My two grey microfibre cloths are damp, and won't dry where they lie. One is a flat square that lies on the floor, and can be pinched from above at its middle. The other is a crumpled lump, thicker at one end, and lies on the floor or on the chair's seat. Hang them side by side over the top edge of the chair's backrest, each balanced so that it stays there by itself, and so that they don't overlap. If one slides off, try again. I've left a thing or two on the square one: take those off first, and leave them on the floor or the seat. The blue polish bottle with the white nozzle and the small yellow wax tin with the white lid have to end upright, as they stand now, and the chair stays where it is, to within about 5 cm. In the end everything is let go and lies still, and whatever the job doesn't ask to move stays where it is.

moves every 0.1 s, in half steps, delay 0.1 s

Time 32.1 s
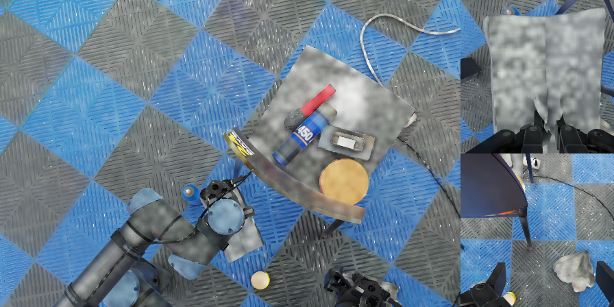C578 R557830231527588539584499445087 L478848270498600503592501540013

L489338522503484500490
L484338528500484500490
L485338531500484500490
L490344547502484501490
L499350559502482501490
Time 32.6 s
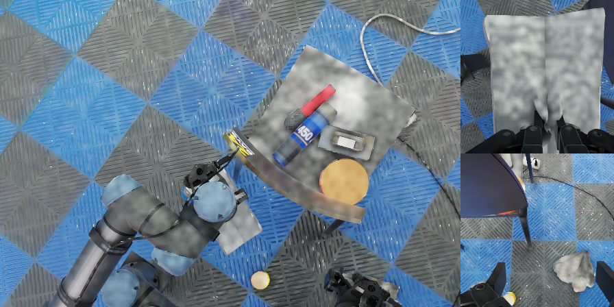C578 R557830231527588539584499445087 L475811276497600503586500551013

L524400596502482501490
L547446626502480501490
L558498634502484501490
L554512619503486500490
L536544576500492500490
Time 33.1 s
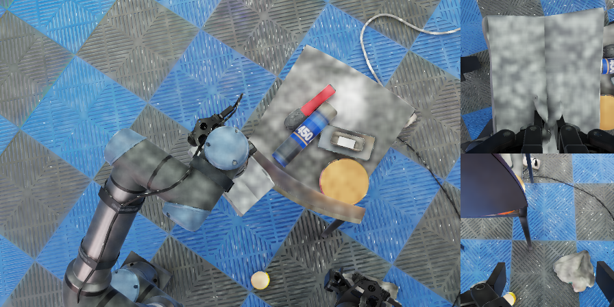C578 R557830231527588539584499445087 L483795299496600504578500562013

L521558545
L507566515
L501560506
L498546499
L498534499
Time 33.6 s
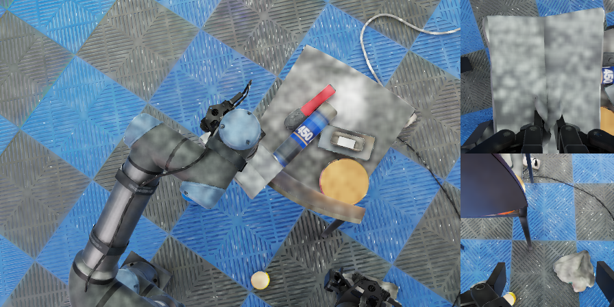C578 R557830231527588539584499445087 L487807308496600504577501564013

L500514500
L500506500
hold
hold
hold
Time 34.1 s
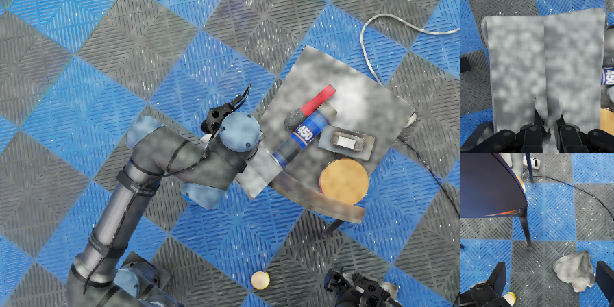C578 R557830231527588539584499445087 L487811307496600504577500564013

hold
L500498500501500498540
L500500500501500498540
L500500500500500500540
L500500500500500500540
L500498500500500500538
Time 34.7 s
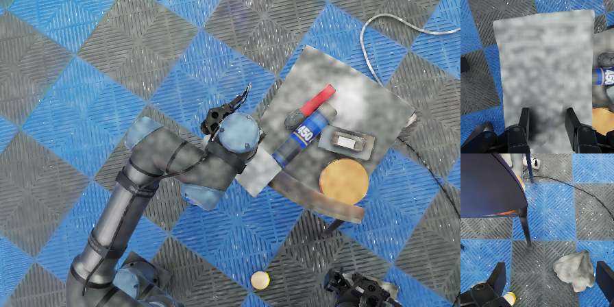C578 R557830231527588539584499445087 L487811307496600505577500564044

L500500500500500500524
L500500500500500500512
hold
hold
hold
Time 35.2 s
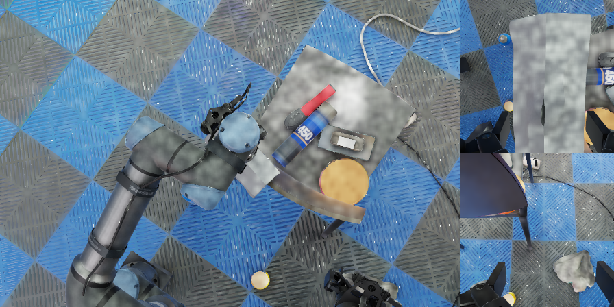C578 R557830231527588539584499445087 L487811308496600505577500564075

hold
hold
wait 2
L500482500
L500462500
L488432503
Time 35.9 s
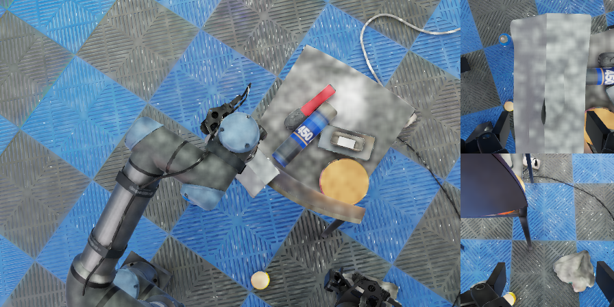C578 R557830231527588539584499445087 L487809307496600505577500564075

L475418507
L429442523
L395476535
L366504541
L370502539
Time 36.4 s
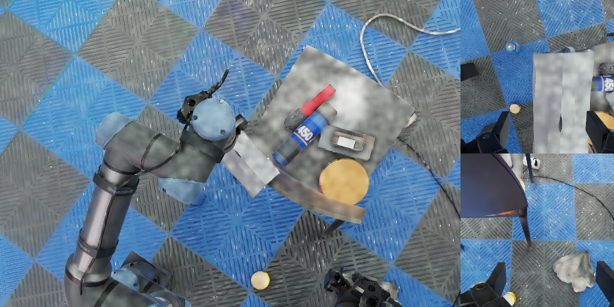C578 R557830231527588539584499445087 L473798312496600505577500564075

L381504534
L395502532
L421502524
L441502519
L471502509
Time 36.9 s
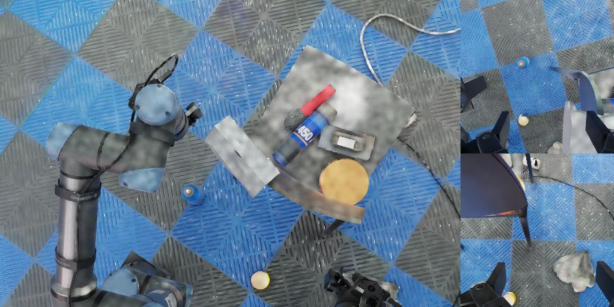C578 R557830231527588539584499445087 L449798319496600505576500564075

L489500505
hold
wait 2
R508518496499504502500
R514536491498508503500
R531574481497518508500
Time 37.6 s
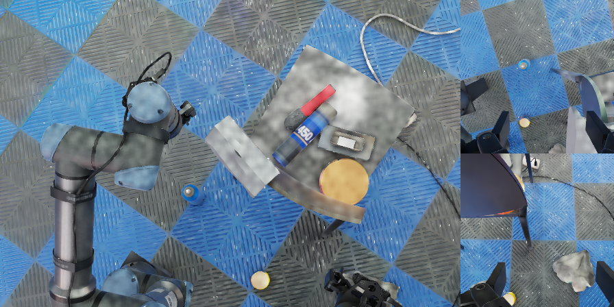C578 R558831231527588539583499444087 L447799319496600505577500564075

R540598475497524510500
R552628469495532514500
R554640467494534515500
R554650467494536515500
R551650468494536515500
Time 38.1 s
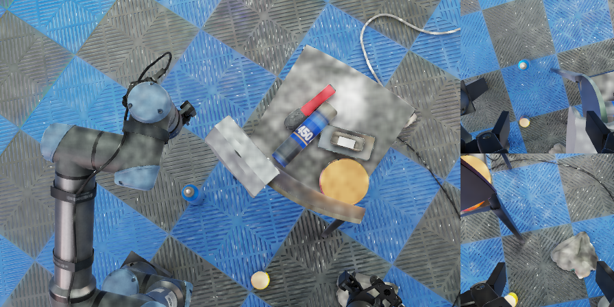C578 R568856225526592530569504428087 L447799319496600505577500564075

R550650469494536515500
R547652470494536515500
R543654472494536515500
R540654472494536515500
R539654474494536515500
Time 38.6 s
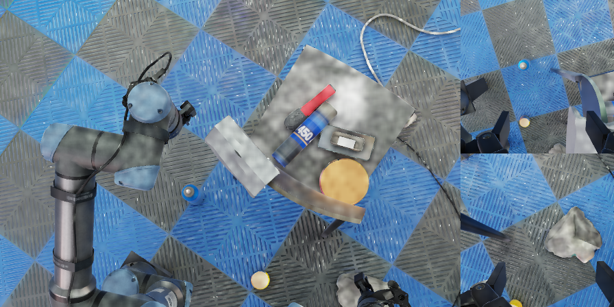C578 R578890218522596519545507411087 L447799319496600505577500564075

R538656475494534515500
R533656479494534515500
R530658480494536515500
R527658480494536515500
R526658482494536515500
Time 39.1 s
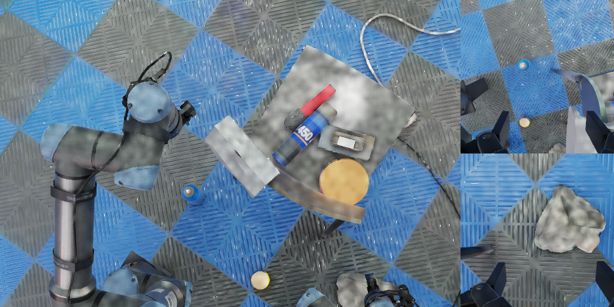C578 R586926213514599509518506402087 L447799319496600505577500564075

R523658482494536515500
R523658485494536515500
R521644485494532515500
R518630489495528514500
R513592492496520509500
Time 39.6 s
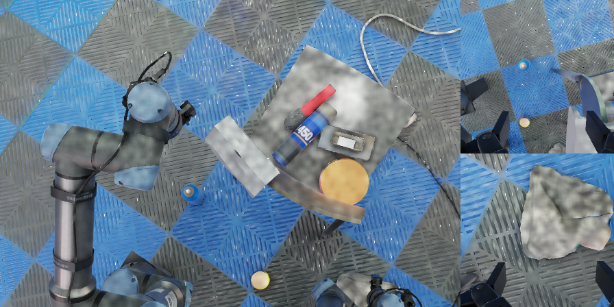C578 R591958210504600502493502400087 L447799319496600505577500564075

R510568493498516506500
R507530498499508502500
R504514498
hold
hold
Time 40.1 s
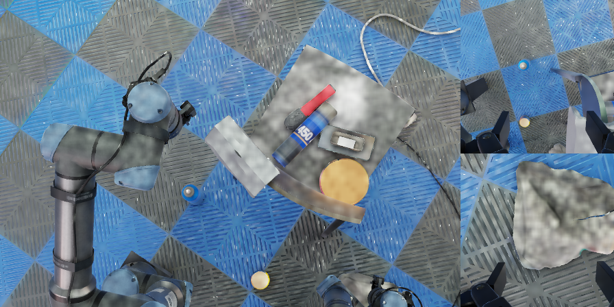C578 R593972208500600500482500402087 L447799319496600505577500564075

hold
R496522505
R493542510
R484586515
R479612519
R474632523
R474628523
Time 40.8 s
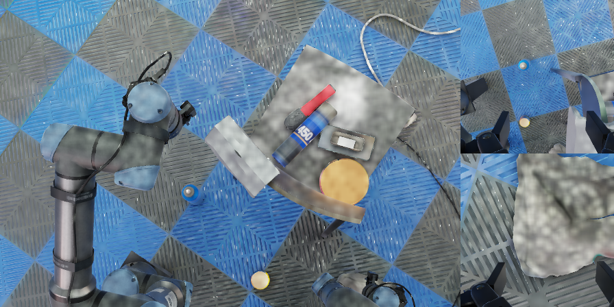C578 R590987211500600500482500402087 L447799319496600505577500564075

R482608514
R490590507
R496562502
R497548500
R498532499
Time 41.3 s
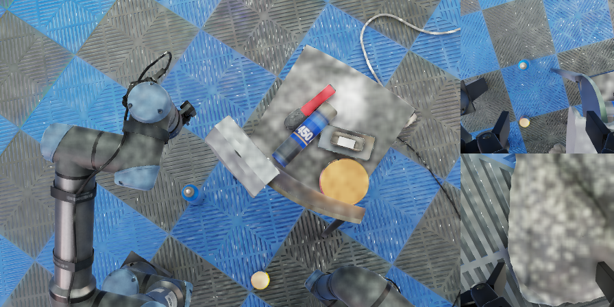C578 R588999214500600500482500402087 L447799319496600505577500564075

R500528500
R498516499
R498508499
hold
hold
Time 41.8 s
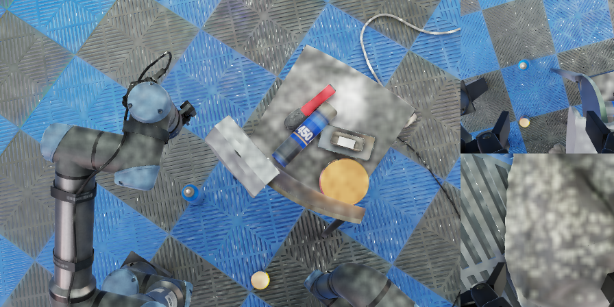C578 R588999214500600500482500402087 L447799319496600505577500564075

hold
R498504499
R500504497
R500506500
R502506501
R500506500
hold
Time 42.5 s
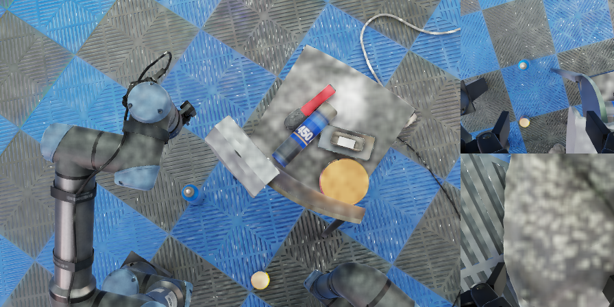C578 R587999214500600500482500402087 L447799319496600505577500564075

R500504500
R500504500
R500506500
R502506501
R502506501
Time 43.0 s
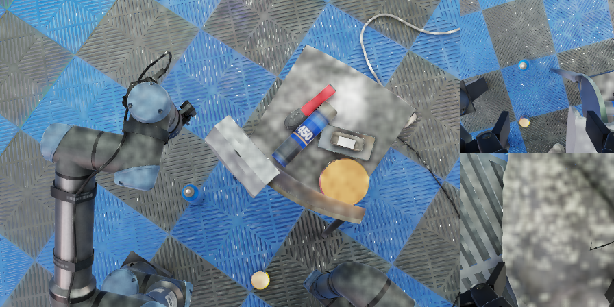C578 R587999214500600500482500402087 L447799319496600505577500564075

R502504501
hold
hold
hold
hold
hold
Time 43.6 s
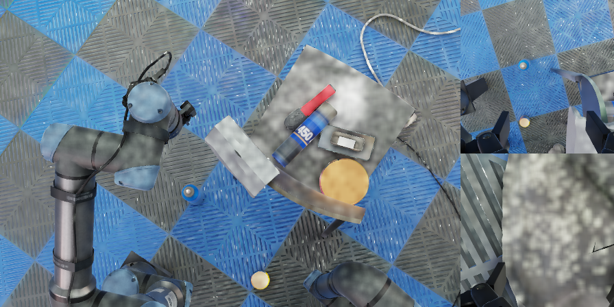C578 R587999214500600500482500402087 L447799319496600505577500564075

hold
hold
hold
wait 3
R500496500
R500492500
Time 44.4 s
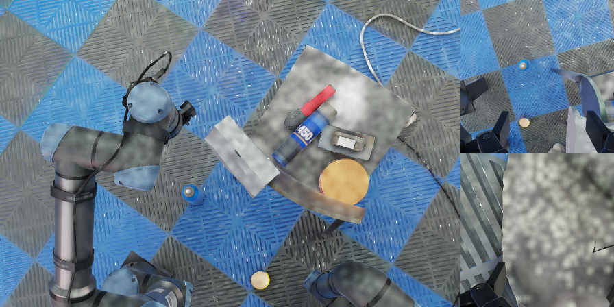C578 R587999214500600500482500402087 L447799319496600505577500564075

R500490500500500500492
R500490500500500500492
R500490500500500500484
R500490500500500500491
R500492500500500500484
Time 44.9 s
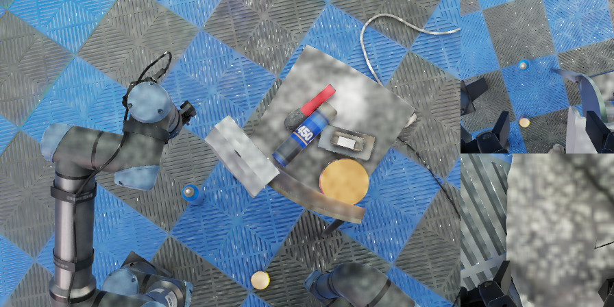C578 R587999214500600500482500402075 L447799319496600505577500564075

R500496500500500500491
R500498500500500500492
hold
hold
hold
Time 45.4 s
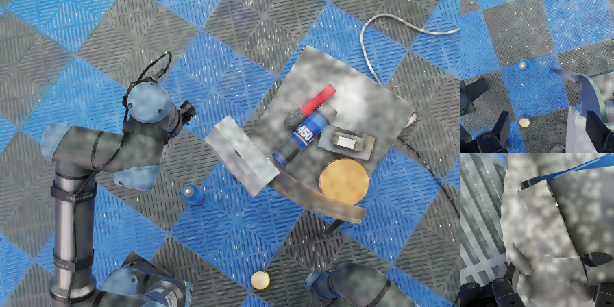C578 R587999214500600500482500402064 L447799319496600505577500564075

hold
hold
hold
hold
hold
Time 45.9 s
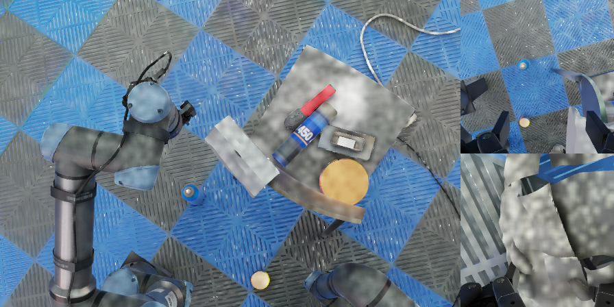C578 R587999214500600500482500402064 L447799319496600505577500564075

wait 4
R500498497
R500494497
R500494497
R498496499
hold
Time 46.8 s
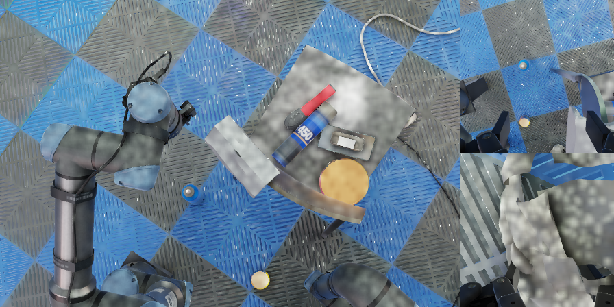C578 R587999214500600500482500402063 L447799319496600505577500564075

hold
hold
hold
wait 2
R500484500
R500470500
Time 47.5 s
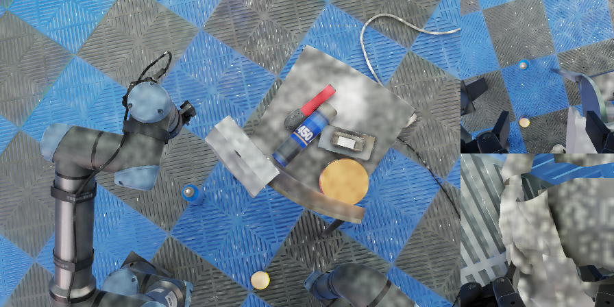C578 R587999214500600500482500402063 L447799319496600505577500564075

R500456500
R500456500
R500470500
R500488500
hold
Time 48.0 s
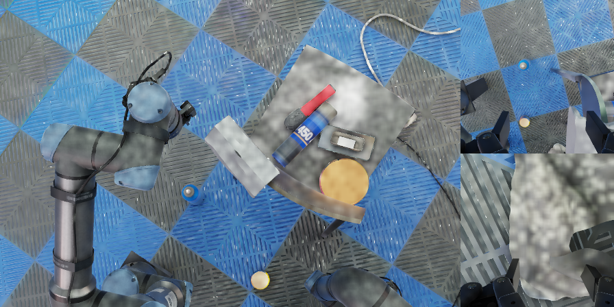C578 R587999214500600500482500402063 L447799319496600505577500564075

hold
hold
hold
hold
hold
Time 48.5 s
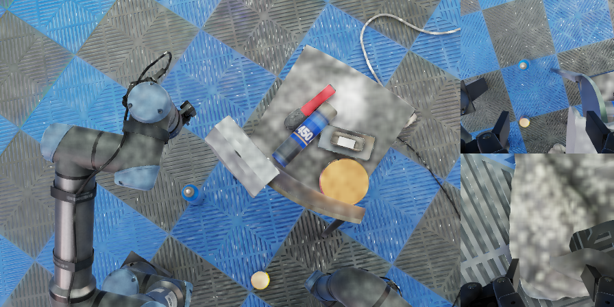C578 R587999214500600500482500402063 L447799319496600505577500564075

hold
R500506500500500500524
R500514500500500500524
R500520500500500500524
R502520501502500501510
R502520501
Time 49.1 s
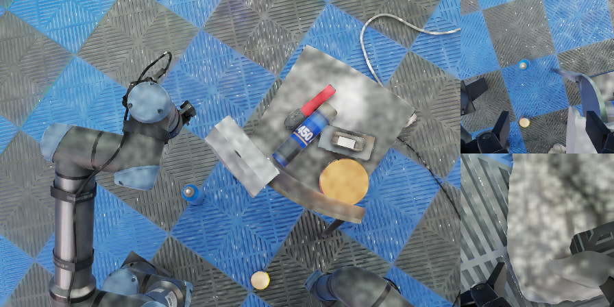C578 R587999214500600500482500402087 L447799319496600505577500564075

R502520501
R502514501
R502506501
hold
hold
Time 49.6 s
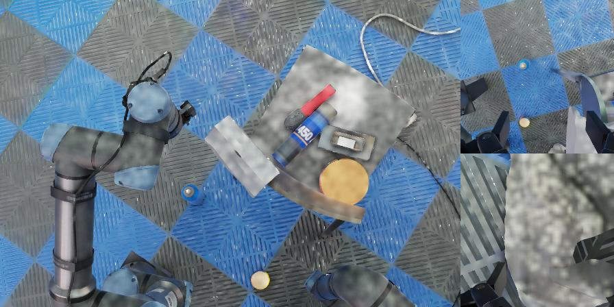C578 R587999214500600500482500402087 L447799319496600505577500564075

hold
R499502502
R499504502
R500506500
R502506501
R502506501
R500504500
R500504500
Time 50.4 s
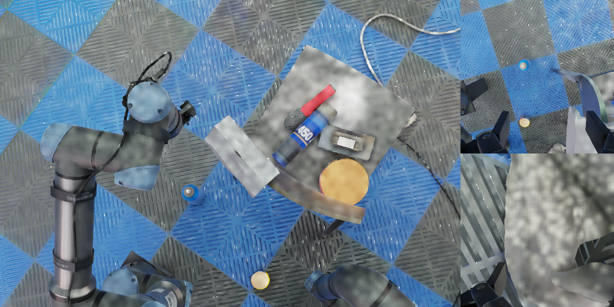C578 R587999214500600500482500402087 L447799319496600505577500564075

R500504500
R500506500
R500506500
R500506500
R500504500
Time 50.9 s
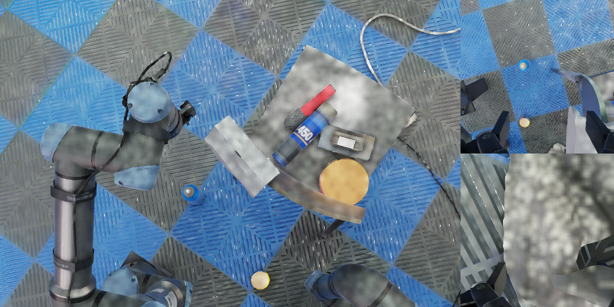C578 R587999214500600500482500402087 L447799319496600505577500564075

R500504500
R500504500
R500506500
R500506500
R500506500
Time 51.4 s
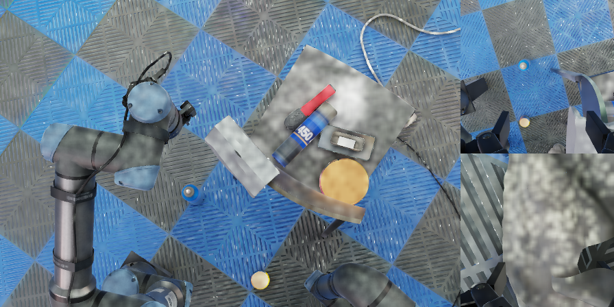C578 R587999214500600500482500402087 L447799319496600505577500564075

R500504500
R500504500
R500506500
R500506500
R500504500
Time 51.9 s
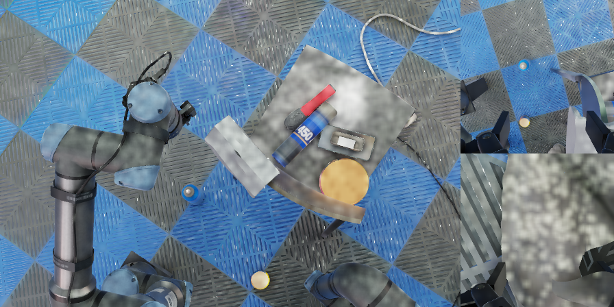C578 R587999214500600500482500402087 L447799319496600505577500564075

R500504500
R500506500
R500506500
R500500500
R500500500
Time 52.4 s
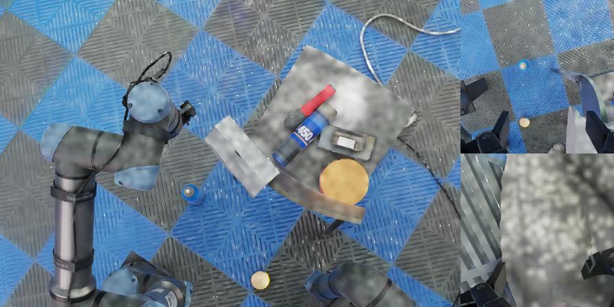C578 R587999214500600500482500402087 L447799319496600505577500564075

hold
hold
hold
hold
R500496500500500500491
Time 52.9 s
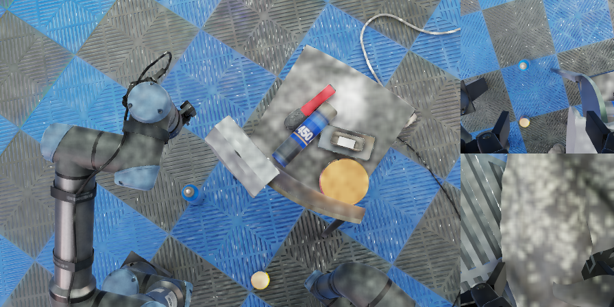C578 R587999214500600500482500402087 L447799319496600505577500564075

R500492500500500500491
R500492500500500500492
hold
hold
hold
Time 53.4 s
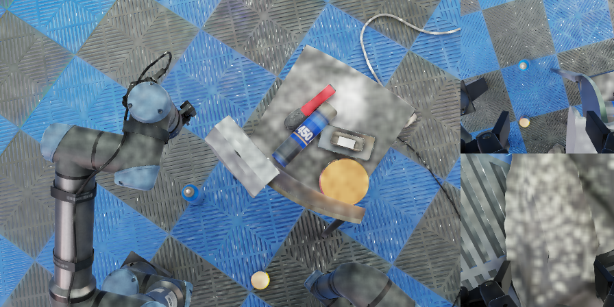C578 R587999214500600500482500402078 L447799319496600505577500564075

hold
hold
R500498500500500500495
R500496500500500500495
R500498500500500500495
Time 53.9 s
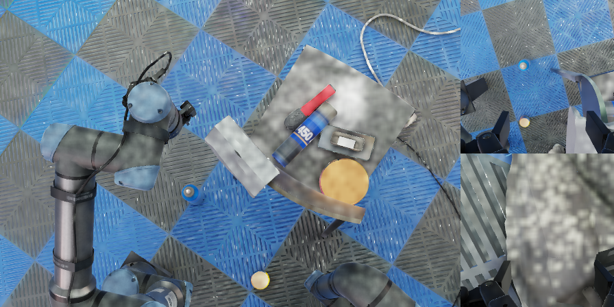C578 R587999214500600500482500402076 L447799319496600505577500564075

hold
hold
hold
hold
hold
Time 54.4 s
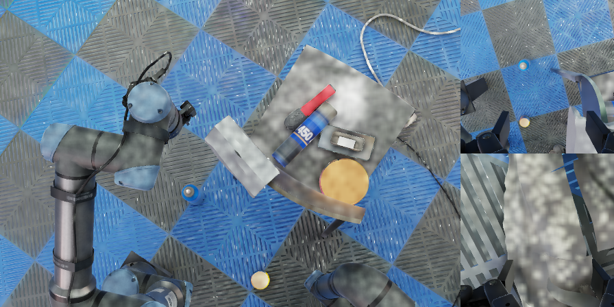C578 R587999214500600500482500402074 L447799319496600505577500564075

R500500500500500500495
R500498500500500500495
R500496500500500500495
hold
hold
hold
